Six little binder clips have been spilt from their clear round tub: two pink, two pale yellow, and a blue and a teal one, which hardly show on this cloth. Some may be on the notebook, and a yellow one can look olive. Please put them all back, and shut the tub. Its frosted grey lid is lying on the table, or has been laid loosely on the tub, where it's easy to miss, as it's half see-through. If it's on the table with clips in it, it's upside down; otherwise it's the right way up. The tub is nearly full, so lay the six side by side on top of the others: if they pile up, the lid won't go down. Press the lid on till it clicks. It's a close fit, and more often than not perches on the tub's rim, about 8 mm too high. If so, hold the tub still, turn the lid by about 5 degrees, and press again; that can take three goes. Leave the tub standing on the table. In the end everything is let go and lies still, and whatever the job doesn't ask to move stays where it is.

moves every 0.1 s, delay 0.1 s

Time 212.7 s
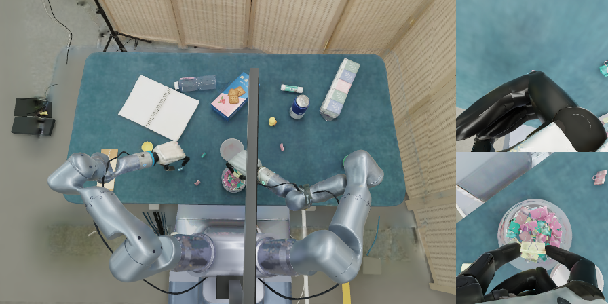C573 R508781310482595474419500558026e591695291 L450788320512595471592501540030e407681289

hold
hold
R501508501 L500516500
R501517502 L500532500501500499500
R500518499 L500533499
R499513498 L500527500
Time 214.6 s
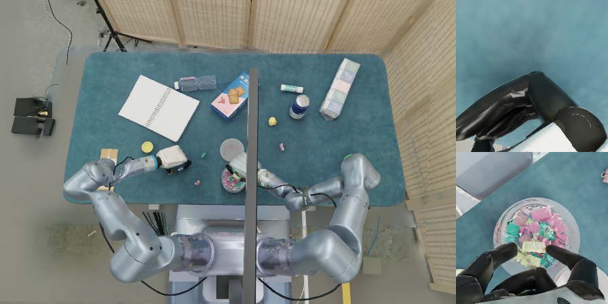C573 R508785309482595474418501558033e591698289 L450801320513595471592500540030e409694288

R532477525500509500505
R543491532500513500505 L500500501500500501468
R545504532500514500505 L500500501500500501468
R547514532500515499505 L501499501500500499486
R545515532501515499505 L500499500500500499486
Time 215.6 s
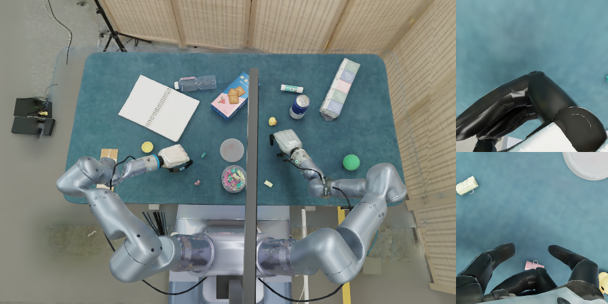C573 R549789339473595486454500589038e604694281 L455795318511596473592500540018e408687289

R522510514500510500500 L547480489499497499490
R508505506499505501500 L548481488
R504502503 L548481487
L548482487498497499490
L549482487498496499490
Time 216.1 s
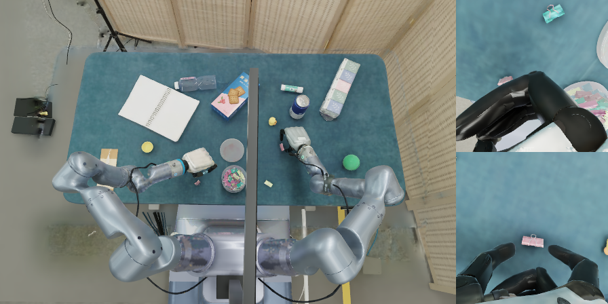C573 R557793343471595488465501594038e603697280 L479785312511596474591500541018e409680291

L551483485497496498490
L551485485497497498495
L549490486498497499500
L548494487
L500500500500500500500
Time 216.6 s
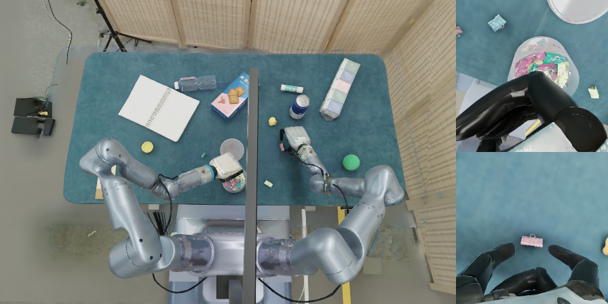C573 R557793344471595489465501594038e603697280 L505778305513595473590500544000e423681300

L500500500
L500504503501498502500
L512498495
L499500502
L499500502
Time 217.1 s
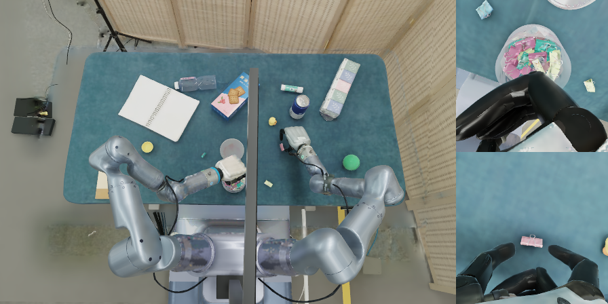C573 R557793344471595489465500594039e603697280 L507778303513595473590500543000e428682301

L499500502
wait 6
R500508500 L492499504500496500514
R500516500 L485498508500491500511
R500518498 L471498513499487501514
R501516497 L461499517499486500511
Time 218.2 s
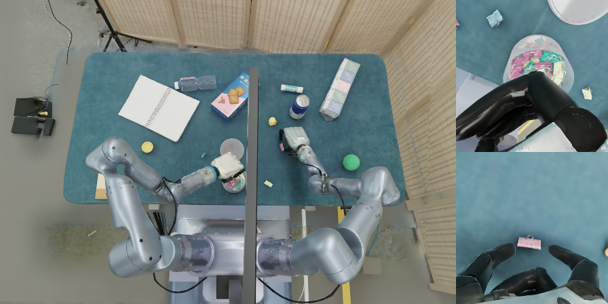C573 R557797344471595489465500594039e602700280 L503777306515595474586500552008e425683300

R501511498 L456507520500484500515
R500507498 L458515518500485500512
R501504499 L469528514500485500515
R501503498 L478538511500485501512
R501502498 L492534501499487500507
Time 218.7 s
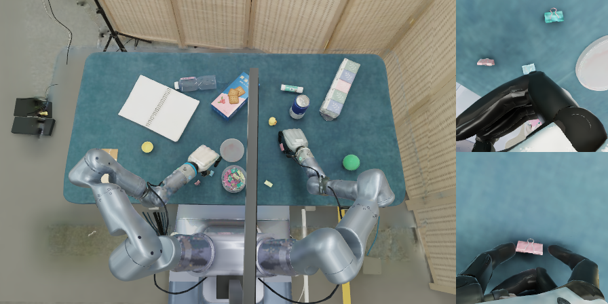C573 R557801344471595489464500593039e601704279 L483785316522595479568500573027e414687294

R501501498 L497525500499489500500
R502501499500501500460 L502512499499494499500
R502501499500501500460 L501503500
R500501499500500500476
R500501499500500500476
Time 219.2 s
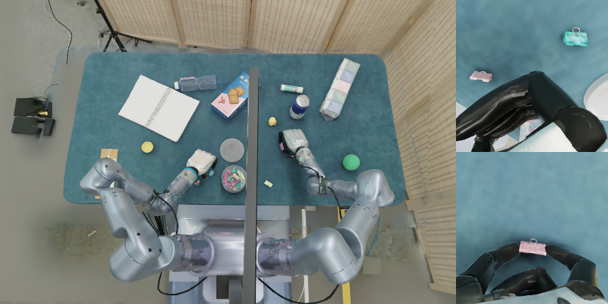C573 R557801344471595489465500594029e601704279 L481794316524595481558501581029e416698291

R499492498500500500476
R498483498
R484476491501496500490
R469475482501492500490
R459478475500488500490
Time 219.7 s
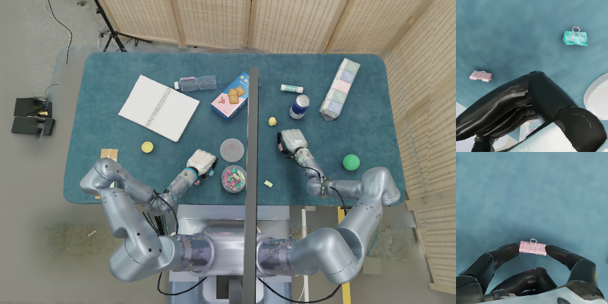C573 R552794340472595488461500592029e602699280 L482794316525595481558501581029e416698291

R460479476500487500490
R460481476500486501490
R460482475500485500490
R459482475501484500490
R458482475501485501490
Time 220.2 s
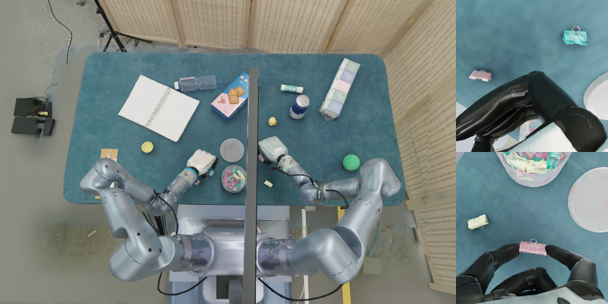C573 R530785326476595480439501579029e599694285 L482794316525595481558501581029e416698291

R459484474501485500490
R458485474500485500490
R470496482500487500490
R484506490500489500490
R495506497500494500490
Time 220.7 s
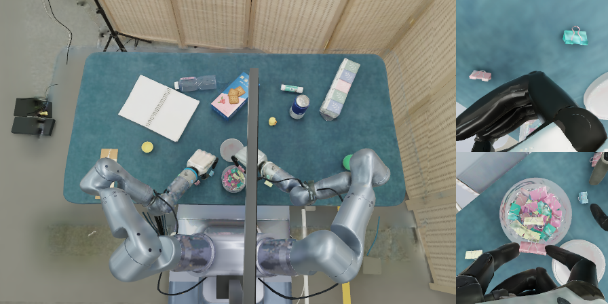C573 R512780315482595475421501561029e593691291 L482794316525595481558501581029e416698291

R497501499
hold
hold
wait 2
R499503501 L502508498501499500500
R499507502 L504515496502497499500
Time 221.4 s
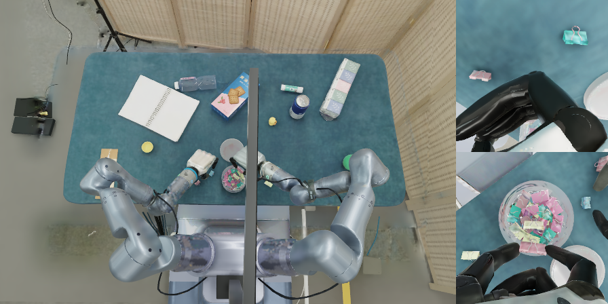C573 R511781315482595474419501558029e593692291 L482794316525595481558501582029e416699291

R500507501 L502517496
R500506500 L499515499
R500504499500501500516 L499509501
R500502499500501500516 L500506499
R501500500500500500512 L500503500
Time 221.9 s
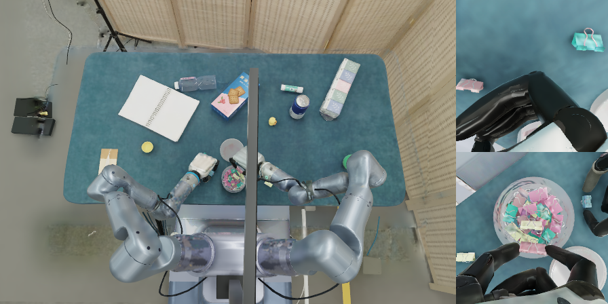C573 R511784315482595475419500558031e592694290 L483800315526595483556499583029e418706288

R501500499500500500505 L499503499
R503492499 L499502499
R504484499
R522489495500498500500 L499501499499500501468
R540498490500497500500 L499501499499500501468
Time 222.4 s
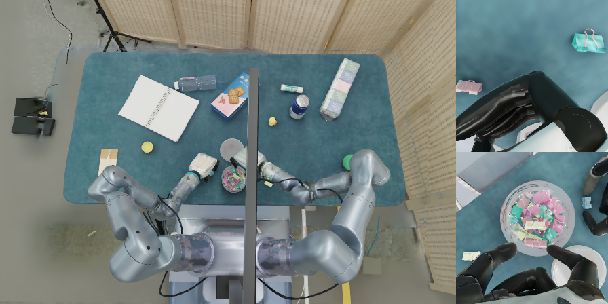C573 R513780314482595474419500558035e595691289 L483801315526595483556499583024e418706288

R551510486500496499505 L500500500500500500486
R549514486501494499505 L500500500500500500486
R548521486502493498506 L499492500500500500486
R544525486502492498505 L499484500
R526524491501493498500 L504468501500503500490
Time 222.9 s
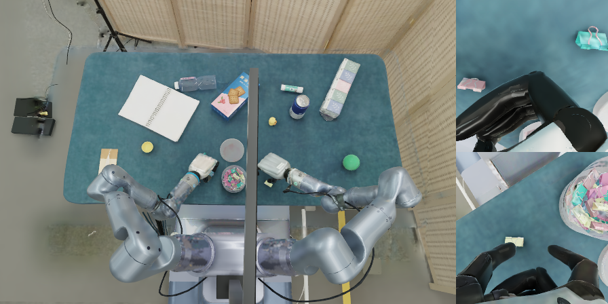C573 R536786307483594472415500552038e609689276 L483799315526595483556500583019e418704289

R509521496502494499500 L507458499500506500490
R498511498501497501500 L517457496501509499490
R499503499 L525462490500511500490
L536474485500512500490
L541485483500512499490
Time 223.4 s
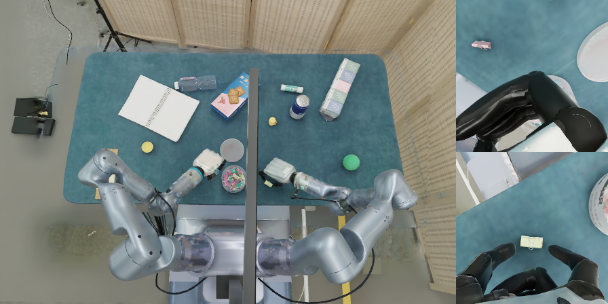C573 R541793305485595472412500547038e608692276 L491781312522595480568500574019e419691296

L544497480499512499490
L544504481500513500490
L533506486500511500490
L522505491500508499490
L510503497500504500490
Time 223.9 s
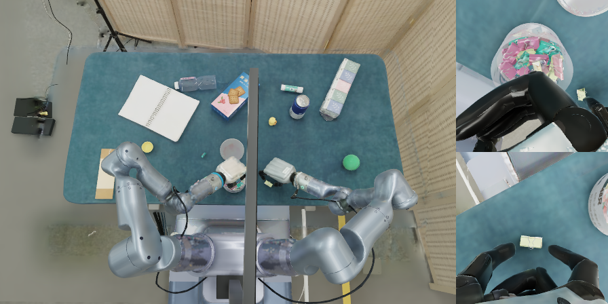C573 R540793305485595472412500547038e608692276 L509781303518595475581500558019e432692301

L505500498
hold
hold
hold
R500508500 L500504501
R500517499 L500508501
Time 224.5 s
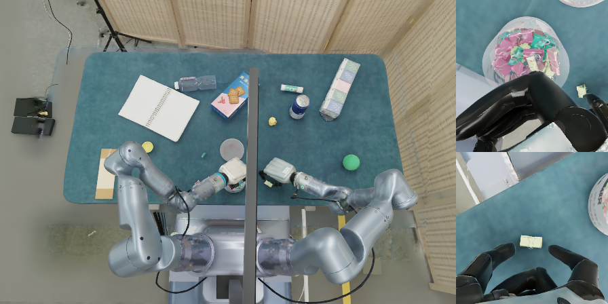C573 R541793306485595473412500547038e608693276 L511781302517595474583500556019e433692301

R499518497 L499509500
R499515497 L499507499
R499510499 L500504499500500500516
R500507498 L500502499500500500516
R500504499 L500501500500500500512
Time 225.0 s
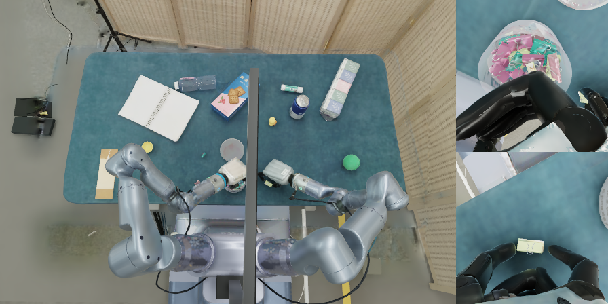C573 R540800306485595473412500547039e606698276 L511784302517595475583500556021e433694301

R500503499 L500501500500500500505
R500502499 L499491500
R500501498 L498481499
R500501498500499500460 L478482503501499500505
R500501498500499500460 L459488504500498500505
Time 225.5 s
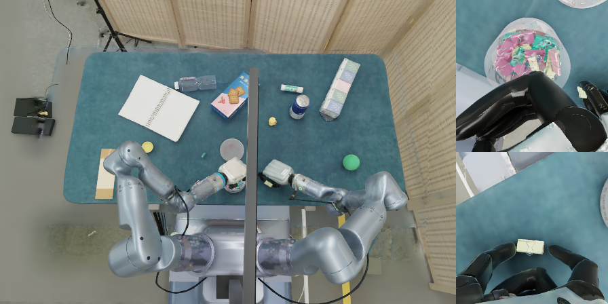C573 R540801305485595473411500547034e606699276 L510780302518595475583499556025e431691300

R500501500500500499475 L446501504500496501505
R500501500500500499475 L446508502500496500500
R501492499499500500475 L445514501500496501505
R501482499 L445516504501497502505
R489467500500499500490 L449521503500497501506
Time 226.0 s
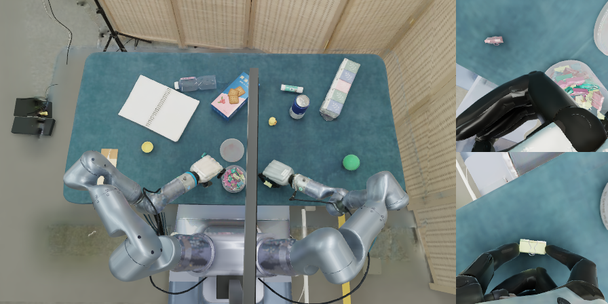C573 R540799305486595472411500546030e606697276 L484782305520595476579499562028e411686292

R478457500501498500490 L450526503501497501505
R465460499500497500490 L468525501501498501500
R458469497500496500490 L485523500501498501500
R451475494499496501490 L499512499
R449480493498496501490 L499504499
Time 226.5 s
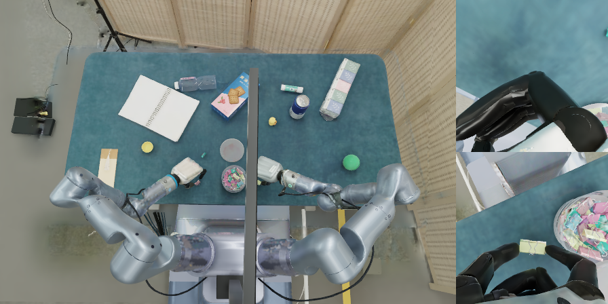C573 R525781304489596473409501540030e606687280 L468793306521595477576499566030e402690283

R446487491498496501490
R446492492499496501490
R465504494498497501490
R484514497499497501490
R496511500
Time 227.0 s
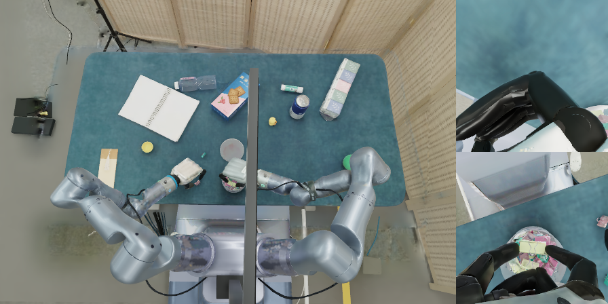C573 R503779301489595470406500534030e593690291 L468793306521595477575499566030e402691283

R498503498
hold
hold
hold
R500504500 L500508500
R500509501 L500516500
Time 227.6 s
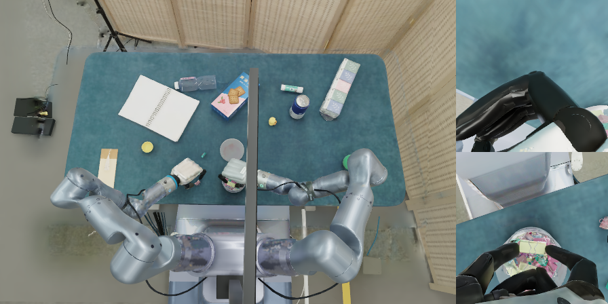C573 R502781301490595471406500533030e592692291 L468794306521595478575499566030e403691282

R500510500 L500517499
R499508500 L500515499
R500504499500500499516 L500510500
R500502499500500499516 L500506500
R499500500500500500512 L500503500
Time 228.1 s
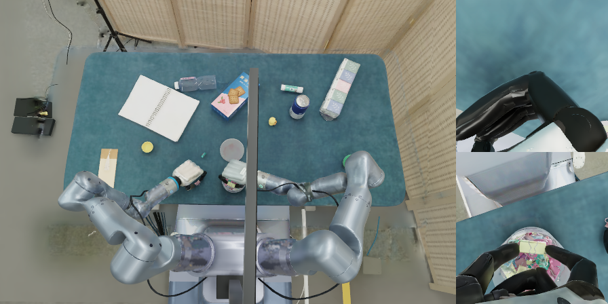C573 R503785301490595471406501533032e592695290 L468800306521595478575499566030e404697282

R500499500500500500505 L500502499
R502491500
R503483500
R521481498502500500500 L500501499499500500467
R539482495 L500501499499500500467
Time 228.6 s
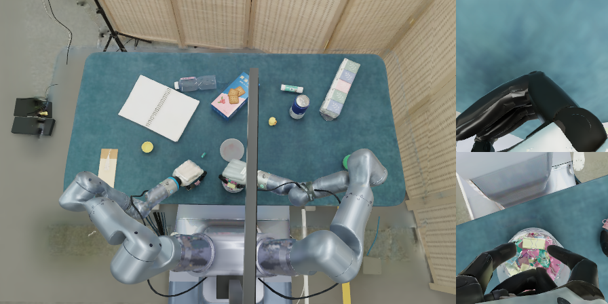C573 R504780300490595471406500533036e594691289 L468801306521595478575499566025e404697282

R551487494503500498500 L500501500499500501484
R551489493505499497500 L500501500500500501484
R551491492505500498500 L500491499500500500484
R551492491505500498500 L500482499
R551491492506499497500 L509466502500501500490
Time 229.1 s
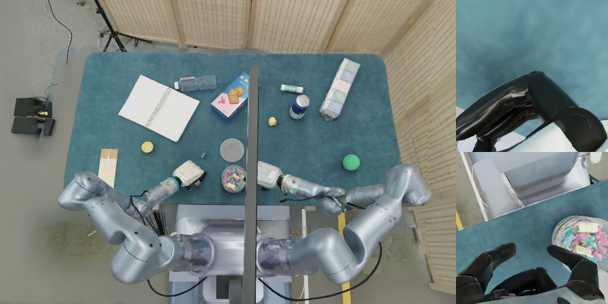C573 R528774296491597475406500534036e610679276 L468799305520595477575500566020e404695283

R550491493506499498500 L518455504500502500490
R539494495505499498500 L534460505500504499490
R526495495504499498500 L544472504500505499490
R512496498 L552482503499505499490
R505500500 L554490503499504499490
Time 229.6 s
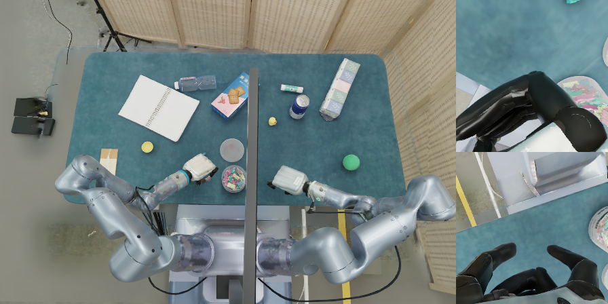C573 R547770293495598483406501533036e615669267 L482783307518595476580500561020e409684290

L543495502500504499490
L530498501500504500490
L513500502
L505499501
hold
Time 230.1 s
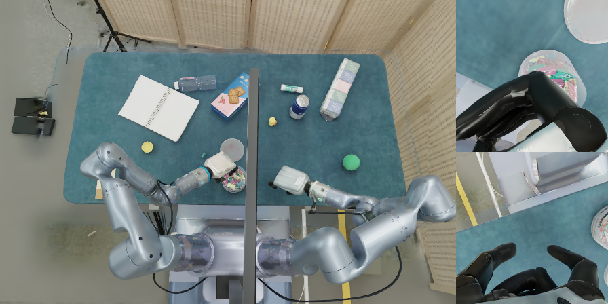C573 R548770293495598483406501533036e615669267 L498781307517595474583500556020e421686298

hold
hold
hold
L500502500
L500505500
L500506500
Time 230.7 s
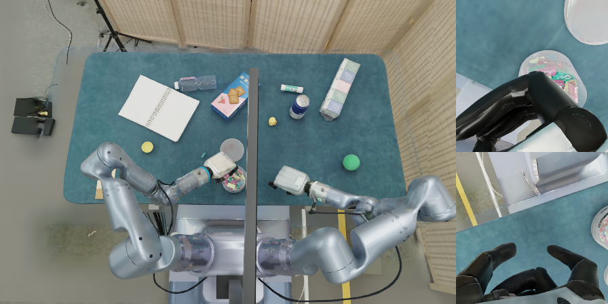C573 R548770293495598483406501533036e615669267 L498782307517595475583500556020e422686298

L499505499
L499503499500500500516
L499501500500500500516
L500500500500500500512
L499500500500500500505
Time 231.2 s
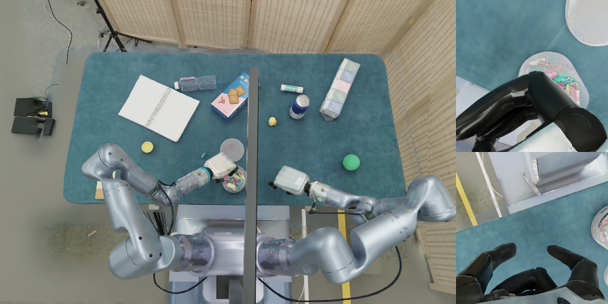C573 R548770293495598483406501533036e615669267 L498783307517595475583500556025e421687298

L498491501
L498482502
L485490519500496500505
L471503534500492500505
L461516541501489501507
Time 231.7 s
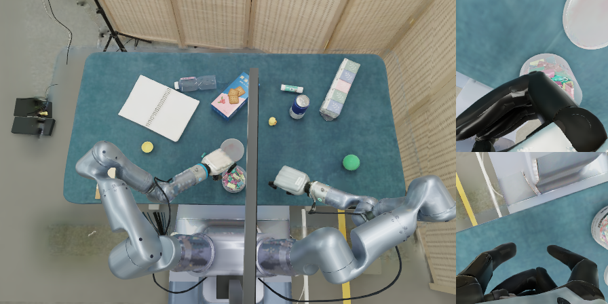C573 R548770293495598483406501533036e615669267 L494780312519595474581500559027e419683297

L464521539501488500506
L466525537500487500507
L467526536500486501506
L476520527501488501500
L484514518500491500500
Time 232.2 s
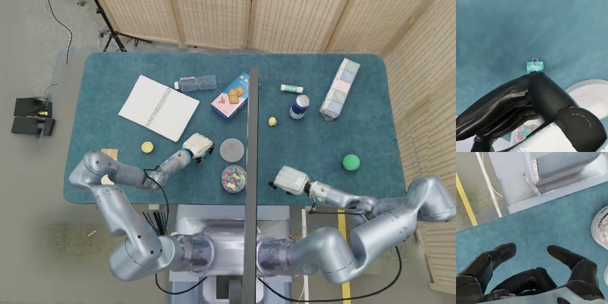C573 R548770293495598483406501533036e615669267 L477791332523595480565500576032e413688293

L493506508500495499500
L497502503
hold
hold
hold
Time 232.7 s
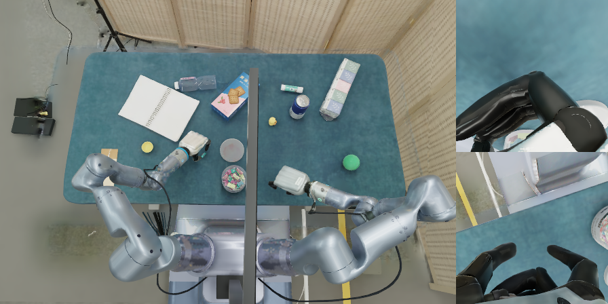C573 R548770293495598483406501533036e615669267 L474793335525595482560500580032e413692292

hold
L500508501
L500516501
L500518499
L500515499
L500510499
L500506499
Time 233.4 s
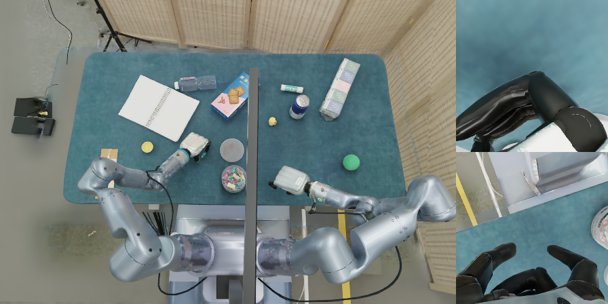C573 R548770293495598483406501533036e615669267 L474800336525595482560499580032e415697291

L500504499
L500503499
L500502499
hold
L500501498499500500465
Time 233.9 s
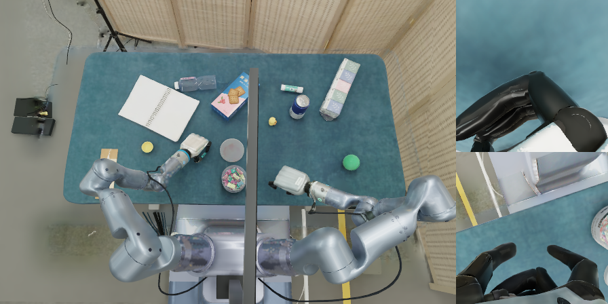C573 R548770293495598483406501533036e615669267 L474801336525595482560499580033e415698291

L500501498499500501464
L500501499500501500484
L500501499500501500484
L500491499500500501484
L502482497
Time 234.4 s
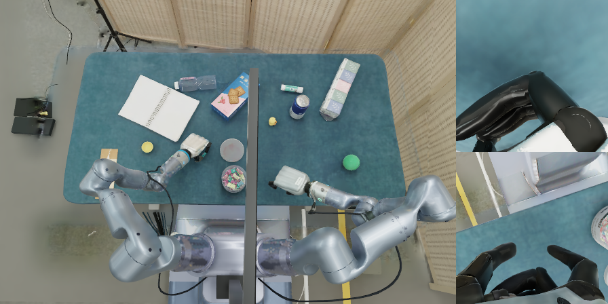C573 R548770293495598483406501533036e615669267 L474801335525595482560500580020e415697291

L518472489500504499490
L532467480500508499490
L541468474500511499490
L541471473500512500490
L542473472500513500490
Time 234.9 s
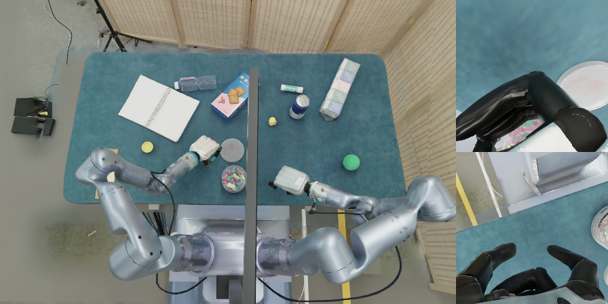C573 R548770293495598483406501533036e615669267 L487787326522595478569501572020e418688296

L543474472500514499490
L529488481500512499490
L517500490501510499490
L506504497501505500490
L503501499
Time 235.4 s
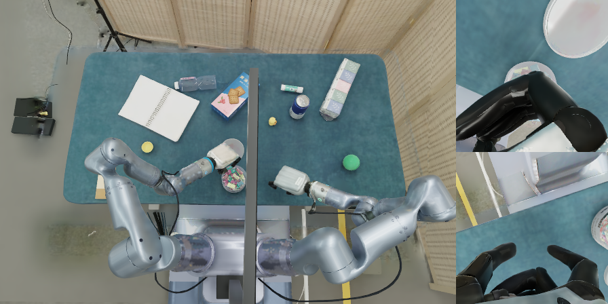C573 R548770293495598483406501533036e615669267 L501781315517595475582500557020e425683300

hold
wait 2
L501504500
L501509499
L499509499
L499507500
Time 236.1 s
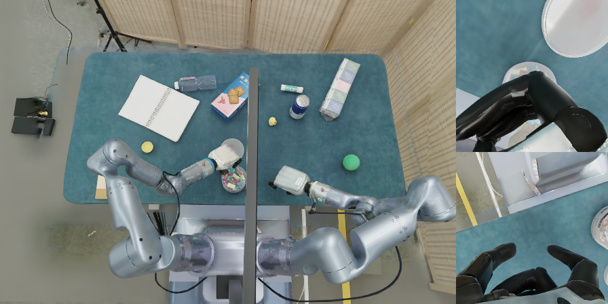C573 R548770293495598483406501533036e615670267 L501783315517595475583500556020e425685300

R495502506501501500518 L500504501500500500516
R490505513502502499518 L500502499500500500516
R481510524502503499525 L500500500500500500512
R473513533502504500519 L500500500500500500505
R470514537502504500525 L497491500
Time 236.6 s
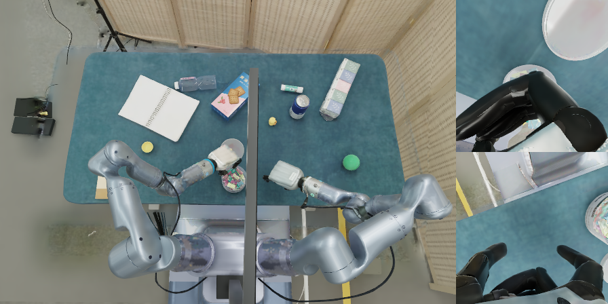C573 R543773301496599487407501536062e614675269 L501785315517595475583500556026e425686300

R470515537501504499519 L495482500
R469515537501504499521 L476479499501500501500
R468514536502504500515 L458480498502500501500
R469515536502504500508 L446485497504499503500
R469515536502504500500 L446486495505500504500
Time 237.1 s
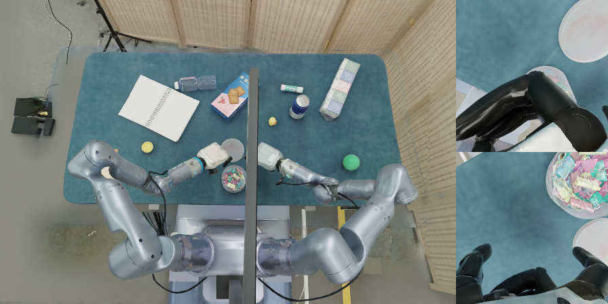C573 R528781321498600493409501542093e605689280 L489776315516596477583500556026e416677296

R468514536502504500500 L446487495504500504500
R468514536502504500500 L445488496505500504500
R468514537502504499500 L458491496504501503500
R469514536502503499500 L472494497503501503500
R475510526502502500500 L486497500503501502500
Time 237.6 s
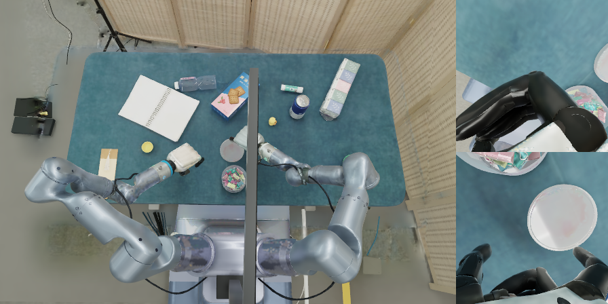C573 R514789341499600497413501549094e589699290 L465770313511598484583500556026e401667283

R482507516502502499500 L495499500
R490504507
R496500502
hold
hold
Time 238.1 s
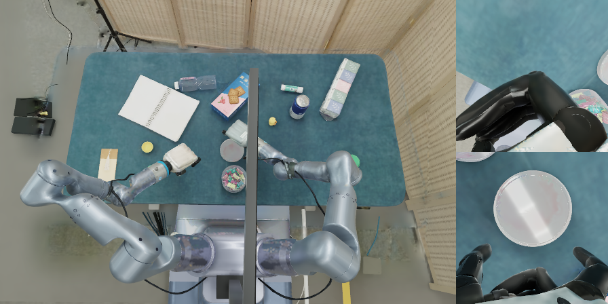C573 R508792348500600500414501551094e580704293 L463770313510599486583500556026e400665281

hold
R499509499
R499519497
R499522495
R499519497
R499511497
R498506495
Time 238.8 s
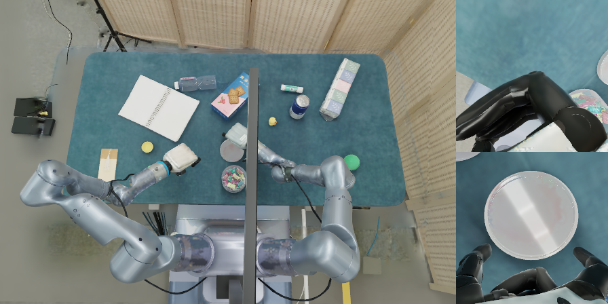C573 R508799347500600500414500551094e578709291 L463770313510599486583500556026e400665281

R498503495
R498502495
R499501496
R499501497
R500501499500500500478
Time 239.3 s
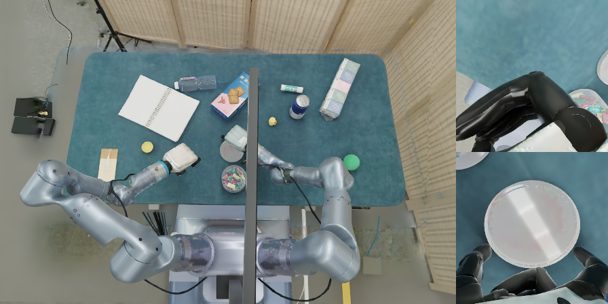C573 R507800346500600500414500551094e577710290 L463770313510599486583500556026e400665281

R500501499500500500478
R500501498500500500487
R500501499500500500488
R500491499500500500488
R500481498
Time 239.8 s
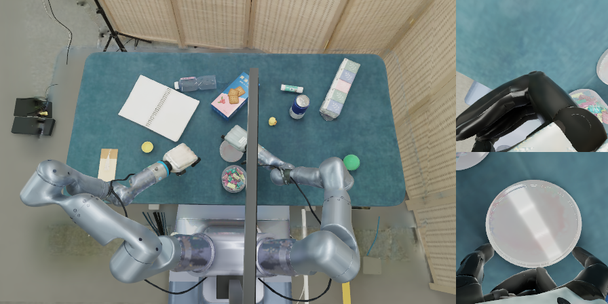C573 R507800345501600500414501551090e578709290 L463770313510599486583500556026e400665281

R500461498501498500490
R500447497501496500490
R501446486502494500490
R502451475503492499490
R501470458503491499490
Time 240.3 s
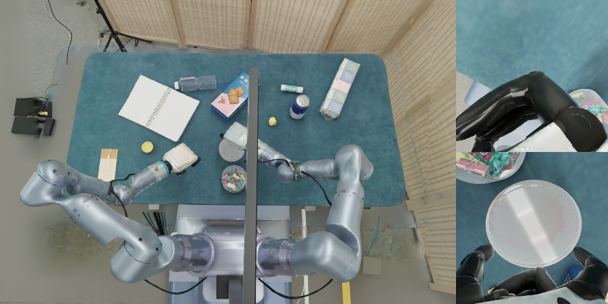C573 R506779339501600502410500543090e585694294 L463770313510599486583500556026e400665281

R502484452503491499490
R502498444502491499490
R502502447503492500490
R501509463502493500490
R500513481501494500490
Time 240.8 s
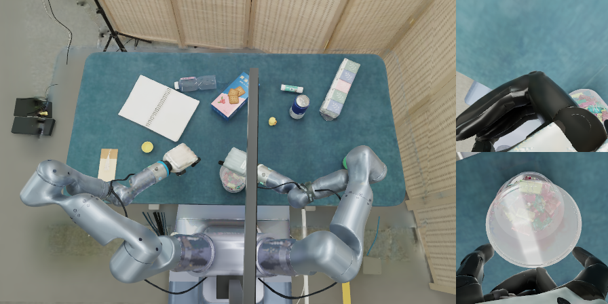C573 R506775313502600507404500528090e591690292 L463770313510599486583500556026e400665281

R501508496502497500490
R500503498
hold
hold
hold
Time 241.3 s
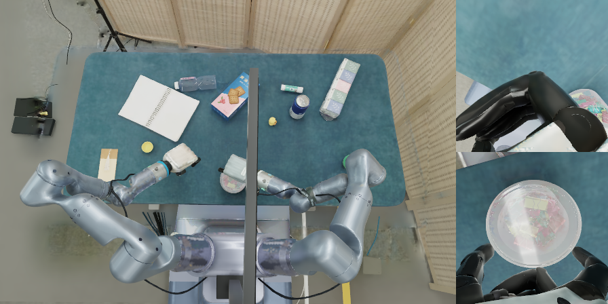C573 R506777310502600508403500524090e592693291 L463770313510599486583500556026e400665281

R500503503
R501507505
R501509506501500499490
R501509505
R500509502
R500509500
